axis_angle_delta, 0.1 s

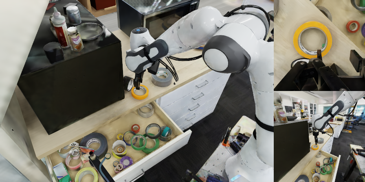R 637 -15 124, -1 0 -100, -50 87 0, 50. Camera 85 558 935, 48 -48 -74, -71 -71 0

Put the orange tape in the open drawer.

position: 0.6 0.0 -4.7; rotation: 0.01 -1.00 0.10 0.4; gripper: 4.9
